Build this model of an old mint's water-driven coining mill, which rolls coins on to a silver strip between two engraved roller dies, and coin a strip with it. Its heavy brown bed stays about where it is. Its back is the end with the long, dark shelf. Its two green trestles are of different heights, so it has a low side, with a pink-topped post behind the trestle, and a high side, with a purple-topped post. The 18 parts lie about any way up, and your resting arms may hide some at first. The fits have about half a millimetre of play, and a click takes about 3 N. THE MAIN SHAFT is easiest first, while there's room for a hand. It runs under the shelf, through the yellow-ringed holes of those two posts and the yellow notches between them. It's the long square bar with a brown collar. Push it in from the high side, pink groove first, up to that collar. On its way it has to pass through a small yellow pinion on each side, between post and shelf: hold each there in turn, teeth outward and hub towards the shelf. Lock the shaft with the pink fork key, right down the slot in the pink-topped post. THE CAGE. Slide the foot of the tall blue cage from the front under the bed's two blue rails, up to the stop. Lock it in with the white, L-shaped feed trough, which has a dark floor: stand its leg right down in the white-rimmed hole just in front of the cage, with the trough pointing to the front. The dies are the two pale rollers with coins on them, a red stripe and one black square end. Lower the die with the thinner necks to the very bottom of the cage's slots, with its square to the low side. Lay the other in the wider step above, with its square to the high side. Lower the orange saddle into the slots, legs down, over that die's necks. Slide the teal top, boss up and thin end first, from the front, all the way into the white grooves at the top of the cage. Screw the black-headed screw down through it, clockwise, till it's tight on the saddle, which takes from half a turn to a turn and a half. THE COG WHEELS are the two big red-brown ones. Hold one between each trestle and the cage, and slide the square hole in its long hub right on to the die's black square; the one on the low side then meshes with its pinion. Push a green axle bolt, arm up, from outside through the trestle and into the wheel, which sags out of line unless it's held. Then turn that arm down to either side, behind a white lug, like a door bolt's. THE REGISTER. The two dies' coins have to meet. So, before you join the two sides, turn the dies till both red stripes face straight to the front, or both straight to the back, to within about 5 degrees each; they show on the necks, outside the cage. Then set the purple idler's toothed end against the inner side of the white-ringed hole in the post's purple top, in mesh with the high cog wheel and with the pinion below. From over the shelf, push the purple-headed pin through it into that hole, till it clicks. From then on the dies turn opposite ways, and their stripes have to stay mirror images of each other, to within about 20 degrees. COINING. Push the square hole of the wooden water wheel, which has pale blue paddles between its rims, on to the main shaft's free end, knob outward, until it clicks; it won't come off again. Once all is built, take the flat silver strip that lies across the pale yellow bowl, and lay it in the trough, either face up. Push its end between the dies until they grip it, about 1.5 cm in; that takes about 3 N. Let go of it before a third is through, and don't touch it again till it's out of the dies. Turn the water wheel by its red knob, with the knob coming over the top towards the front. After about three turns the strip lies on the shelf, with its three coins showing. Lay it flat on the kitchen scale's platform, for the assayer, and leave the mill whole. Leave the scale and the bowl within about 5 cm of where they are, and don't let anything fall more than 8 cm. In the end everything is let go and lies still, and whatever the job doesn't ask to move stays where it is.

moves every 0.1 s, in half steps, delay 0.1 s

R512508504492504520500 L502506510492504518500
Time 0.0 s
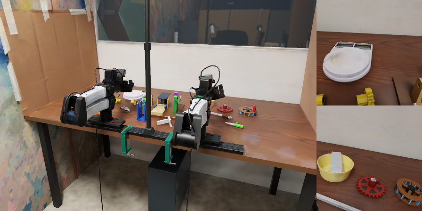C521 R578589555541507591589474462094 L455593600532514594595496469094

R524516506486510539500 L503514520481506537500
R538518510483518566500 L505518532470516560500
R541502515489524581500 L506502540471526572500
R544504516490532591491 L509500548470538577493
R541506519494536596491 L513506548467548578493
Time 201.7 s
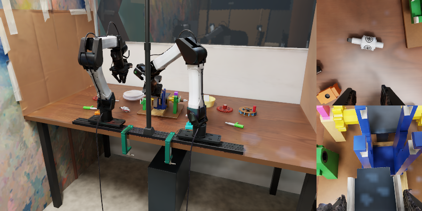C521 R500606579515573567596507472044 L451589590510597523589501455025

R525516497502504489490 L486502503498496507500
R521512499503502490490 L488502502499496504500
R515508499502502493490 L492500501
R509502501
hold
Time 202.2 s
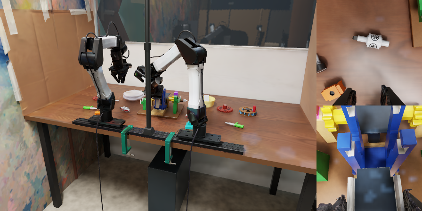C521 R503608578519571568596503471044 L449589590507597523590504456025

hold
hold
hold
R503506503
R506510506499500498490
R504508505
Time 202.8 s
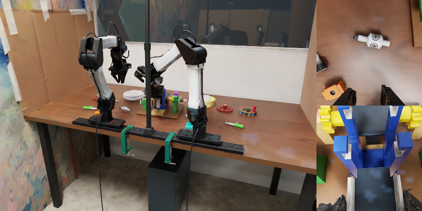C521 R504608579520571568595502470044 L449589590506597523590504456025

R504508505
R503506508499500498490
R505508507
R502510506
R498504507
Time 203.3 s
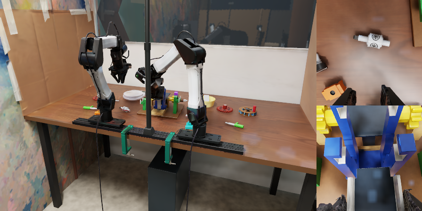C521 R505610580521571567595500470044 L449589590506597523590504456025

R496502506501498504490
R496500506
R497498503
R496498499
R494496500
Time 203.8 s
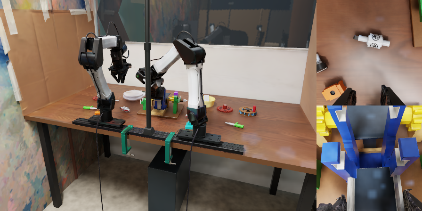C521 R505611581521570568595501470044 L448589590506597523590504456025

R494496500
R494498500
R494498500
R496498499
R496498499
R496498499
R497496499
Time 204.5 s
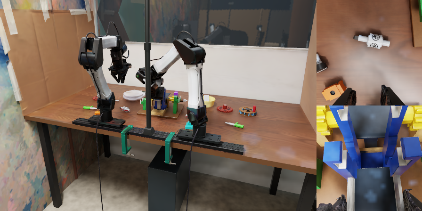C521 R504611581520571568596501471044 L448589590506597523590504456025

R498496501
R498496501
R499502498500502500490
R501510497497502499490
R501514497
R501516496
R503520497
R503524497
R505530496
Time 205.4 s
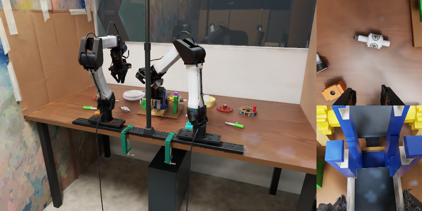C521 R504612581519571568596502471044 L448589590506597523590504456025

R506532498494502496490
R504532499494502496490
R500530500495500498490
R501528497
R501524496
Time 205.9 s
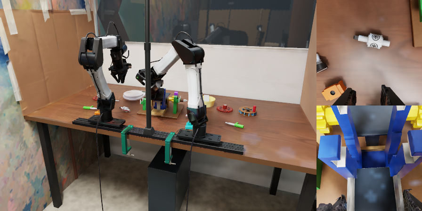C521 R504614582520571568595502470044 L448589590506597523590504456025

R499520496
R501520496
R499520496
R499520496
R498518494
R500512494
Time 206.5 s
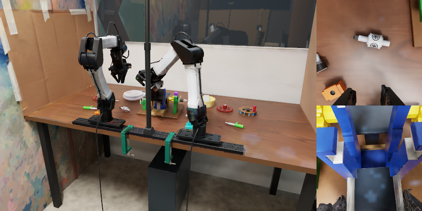C521 R504615582520571568595502470044 L448589590506597523590504456025

R500510494
R501508496
R501508496
R501508496
R501508496
R501506496
R501506496
R501504496
R501504497
R501504497
R501504497
R501504497
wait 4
R499502498500500500516
R499502498500500500516
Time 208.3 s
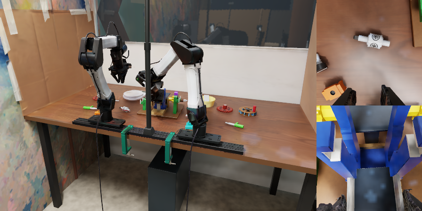C521 R504616582520571567595501470045 L448589590506597523590504456025

R500500500500502500514
R498478513509504501500
R498468518513504502500
R498470518513504502500
R493456509514504503500
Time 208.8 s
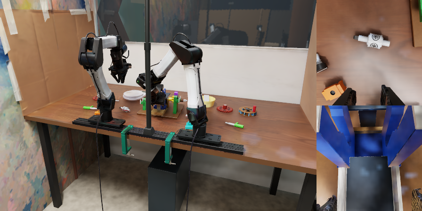C521 R505620579520575563596499472059 L448589590506597523590504456025

R485444499515502505500
R480434486513502506500
R472430476511500507500
R477438477509502507500
R484448478508502505500
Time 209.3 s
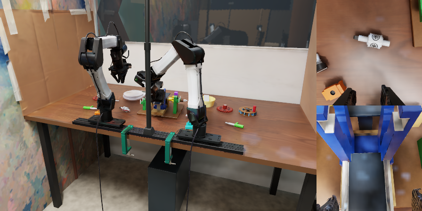C521 R504614576522573564596498471059 L448589590506597523590504456025

R488460490508502505500
R489468498509502507500
R489472504509502507500
R488474502506500506500
R488474502506500504500
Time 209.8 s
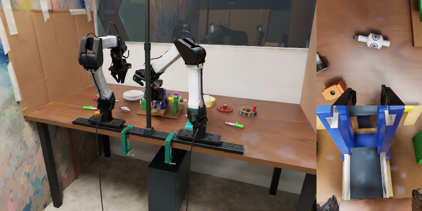C521 R504612573522573565595498469059 L448589590506597523590504456025

R488474502506498504500
R491478503506498504500
R494486502
R496494501
hold
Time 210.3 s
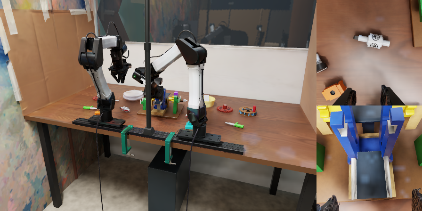C521 R502608573520572567595501469059 L448589590506597523590504456025

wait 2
R533494492491504503500 L496530499504506494505
R566484483484510508500 L490560497510510488505
R604476469475518518500 L486602486515518482540
R628482460467526520500 L487626477516526479540
R637496448462532524500 L502630482512530481540
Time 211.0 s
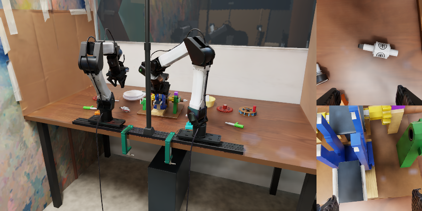C521 R513601572521576562592505462059 L445599592512593533590504457059

R631502444460534529500 L517626494507534485526
R626504442462540535500 L530602500502532489513
R620502444465546538500 L533584499495526493500
R613496447471552544500 L527556492494518494500
R606486453477558549500 L519534487492512496500
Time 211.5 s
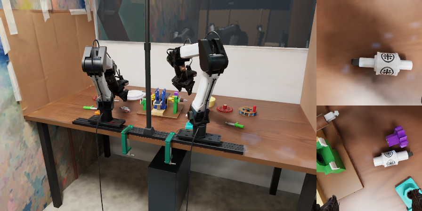C521 R545595562524590537572509431059 L445618594522589539583503445093

R595476462489560551500 L515520484494508496500
R587476469494560549500 L515516488496506495500
R561484476499548543500 L515516488496506495500
R543490484500536536500 L514516486496506495500
R515500495501518527500 L510512488495506498500
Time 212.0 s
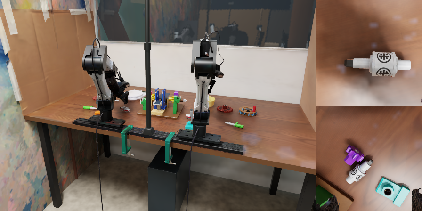C521 R569589553515596524529519406059 L446621594524590537582502443093

R498506501499504520500 L506508494
R488510502497498514500 L503504497
R490510502496496512500
R492512501495498510500
R492512501495498510500
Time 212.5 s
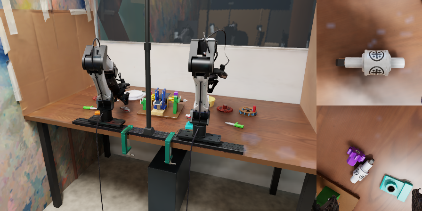C521 R571588553510596524522522405059 L447622592525590535581500441093

R494510502496498508500
R496506501
hold
hold
hold
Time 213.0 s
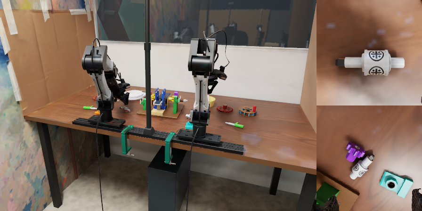C521 R570589553506597523523521405059 L447622592525590535581500441093

hold
L506522504498498501500
L512540509494500502500
L508544505492498503500
L503540503492494503500
L500530506497492503500
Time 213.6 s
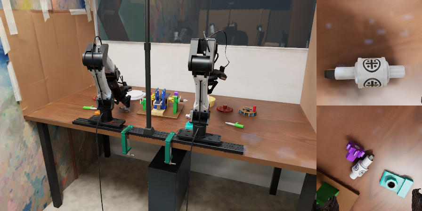C521 R570589553506597523523521405059 L450628594527591533579499438093

L499526509497492503500
L498522507496492501500
L498518505498492501500
L498516507501492502500
L497514510501492502500
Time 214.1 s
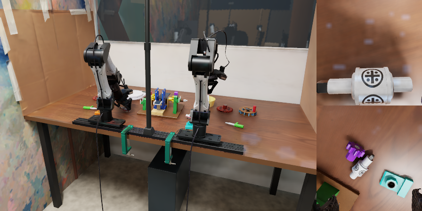C521 R570589553506597523523521405059 L451632595526591532579499439093

L496514512499492503500
L495512510499492503500
L496506506499494503500
L495502504501494502500
L493500505501494502500
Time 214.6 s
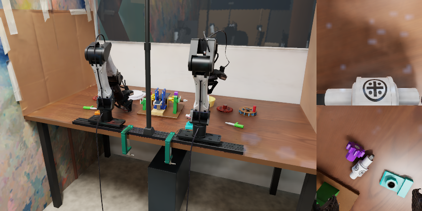C521 R570589553506597523523521405059 L452634597526591533579499439093

L492500503501494502500
L495500504501494502500
L495500504500494500500
L496500501
hold
hold
